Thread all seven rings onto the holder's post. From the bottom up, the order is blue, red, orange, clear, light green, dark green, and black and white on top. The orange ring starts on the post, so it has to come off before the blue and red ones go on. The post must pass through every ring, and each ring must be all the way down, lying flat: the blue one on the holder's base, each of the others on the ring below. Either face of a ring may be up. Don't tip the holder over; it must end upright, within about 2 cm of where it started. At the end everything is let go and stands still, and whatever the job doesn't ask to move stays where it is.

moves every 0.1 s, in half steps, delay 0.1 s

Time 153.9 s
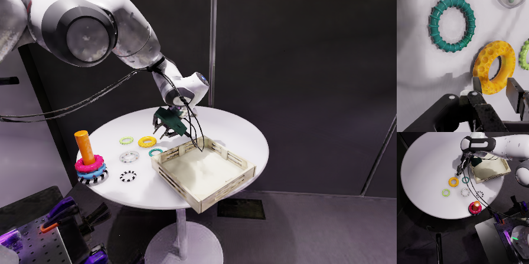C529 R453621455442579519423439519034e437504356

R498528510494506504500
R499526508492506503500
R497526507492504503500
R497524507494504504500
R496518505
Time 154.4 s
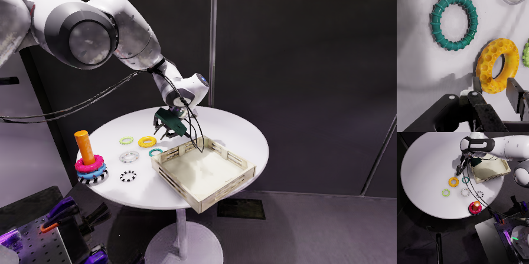C529 R453624457442579519424439522034e437506357

R497508501
hold
R501492496
R500490496
R499492497
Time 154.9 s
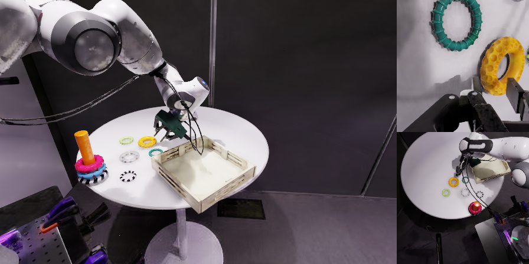C529 R453625457441579519425438523034e437509359

R498496495
R498496495
R498498495
R498498495
R498498495
R498498495
R498498495
R498498495
R498498495
R499498497
hold
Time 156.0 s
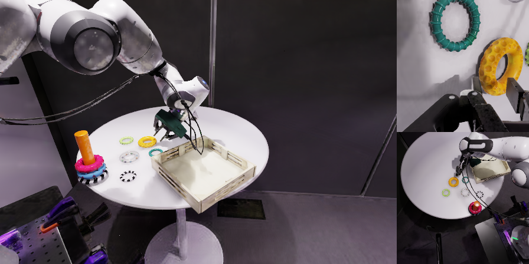C529 R453624456441579518425438523034e437508358

hold
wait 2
R489514506
R479526509
R475532514
R476536518
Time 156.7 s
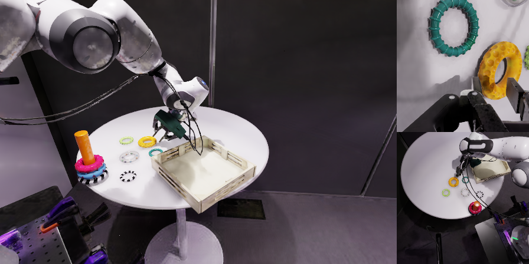C529 R451625455440578517425438524034e437508359

R478536524
R482536525
R486534525
R491528522
R493526523
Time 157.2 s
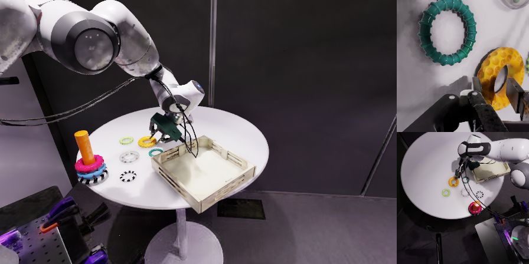C529 R447629456440579517425438524034e436509360

R491526522
R494524521
R494524521
R494524521
R497522520
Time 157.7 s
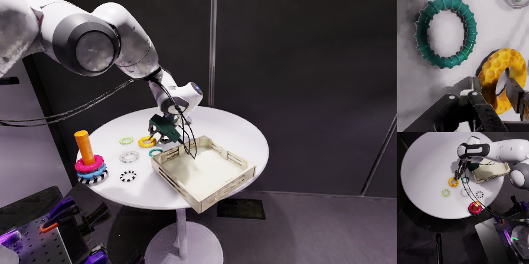C529 R446630457440579517425438524034e436509360

R498520521
R499518519
R501518520
R501516520
R501516520
R500516517
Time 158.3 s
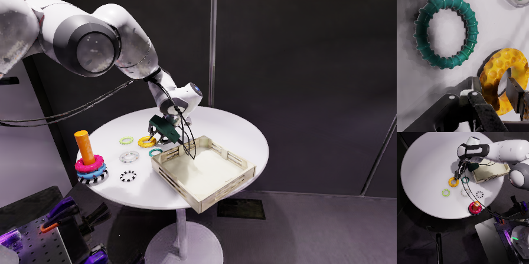C529 R446632458441579518425438524034e436510360

R501512515
R502510511
R502510507
R503508503
R502508501
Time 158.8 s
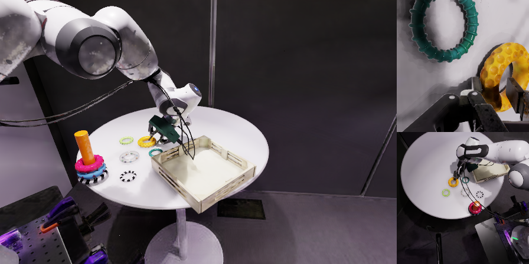C529 R446632459441579519425438523034e436511361

R501508498
R501508498
R501508496
R501508496
R501508496500498500467
R501508496500498500467
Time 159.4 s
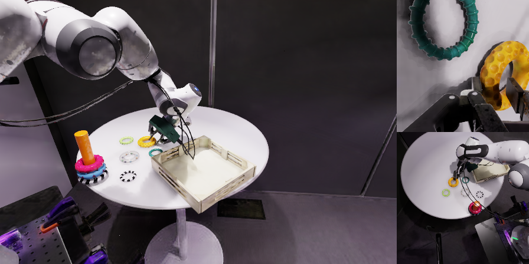C529 R446632460441579519425438523026e436511361

R501508496500498500470
R501502496500498500480
R502506494499498497483
R501504492499498497483
R501506492499498497483
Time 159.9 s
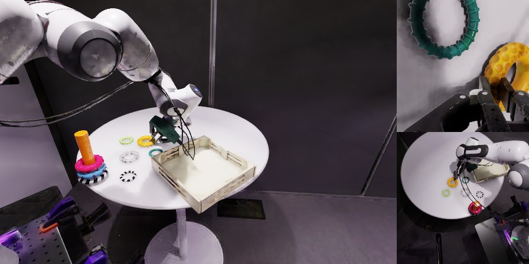C529 R446632460441578519425438523018e435511361

R501506492
R501506492
R501506492
R501506492
R499460487498494499490
R496416483498490499490
R489374472498482499490
R481338460496474499490
R484362457496478499490
R483358449495474496490
R480360436494472498490
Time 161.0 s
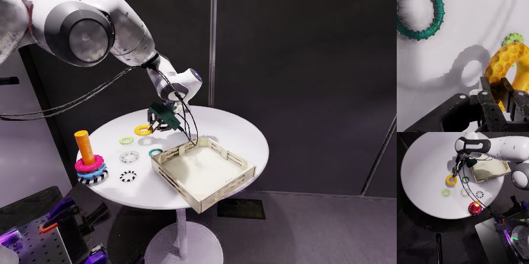C529 R444613461439578516423437515018e433503359

R472352427493468497490
R472340423493466497490
R480376430493474495490
R473382419495472496490
R464388405495470496490
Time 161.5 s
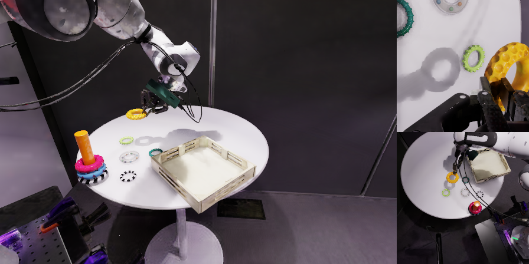C529 R440590455437578505422437501018e427491354

R453404388493468497490
R449416377493468495490
R446430374493470495490
R442450368493472495490
R440464366491474495490
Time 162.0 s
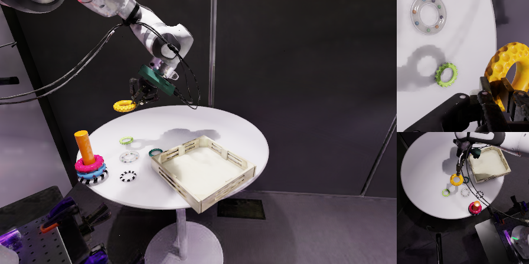C529 R432579444437577496423437489018e422483348

R439474363492474493490
R440480361492476493490
R440482361494476493490
R442482362495476492490
R445486365495478492490
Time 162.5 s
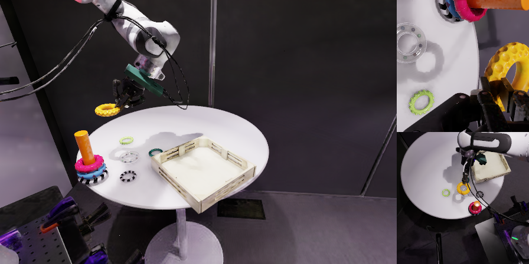C529 R421578428437577487426436479018e414474341

R448490373495480492490
R455492384497482492490
R464494398497486492490
R475492415499490491490
R482498429499492491490
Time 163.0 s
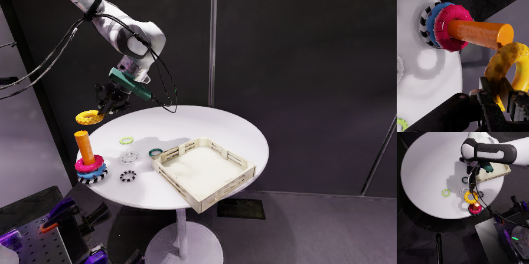C529 R412578415439577479428436472018e407468335

R487502439499494491490
R489504446498496493490
R491504451498496493490
R495504453498496493490
R494502455500496494490
